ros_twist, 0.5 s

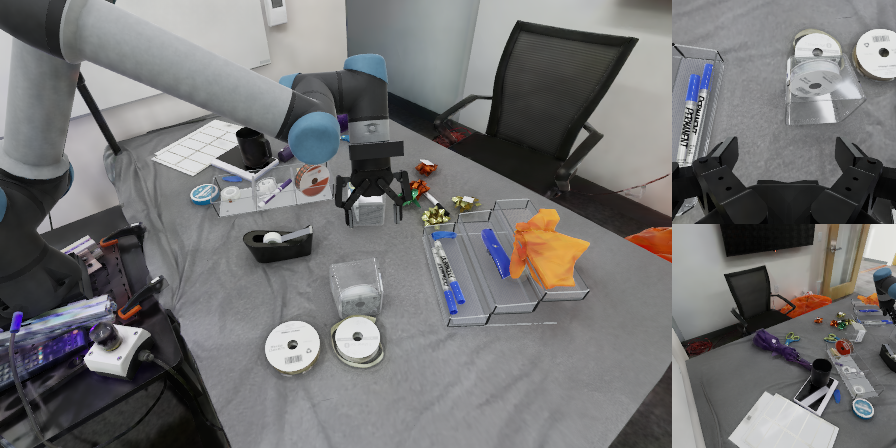R 606 -334 140, -25 -40 -88, -87 49 2, 85. Camera 273 -731 613, 39 63 -67, 82 -57 -6

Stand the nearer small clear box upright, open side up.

twist: {linear: {x: -0.001, y: 0.000, z: 0.002}, angular: {x: 0.01, y: 0.00, z: 0.01}}
gripper: {position: 0.085}
